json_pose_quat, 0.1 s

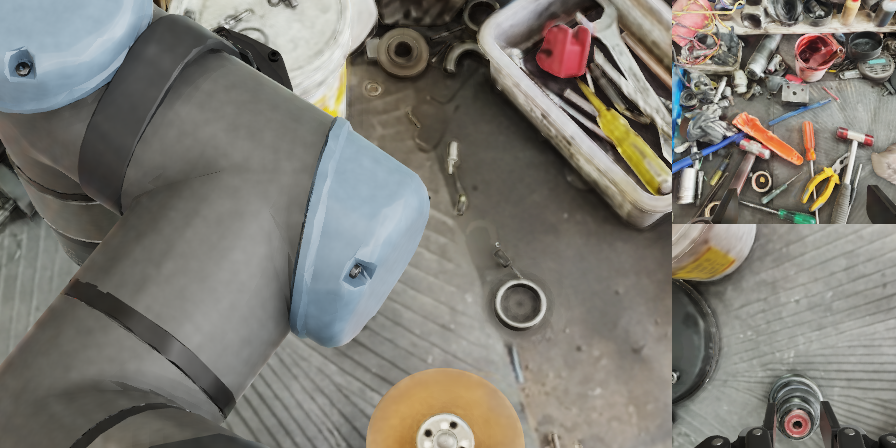R 556 -27 62, 0 0 -100, -93 -37 0, 34. L 372 359 427, 49 -1 -87, 0 -100 1, 88. Camera 283 -62 771, 37 -10 -92, -28 -96 -1
{"right": {"position": [0.556, -0.027, 0.062], "rotation": [0.000, 0.829, -0.559, -0.001], "gripper": 0.034}, "left": {"position": [0.372, 0.359, 0.427], "rotation": [0.006, 0.968, 0.003, 0.252], "gripper": 0.088}}

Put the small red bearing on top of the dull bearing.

{"right": {"position": [0.554, -0.024, 0.092], "rotation": [0.001, 0.829, -0.559, -0.002], "gripper": 0.073}}
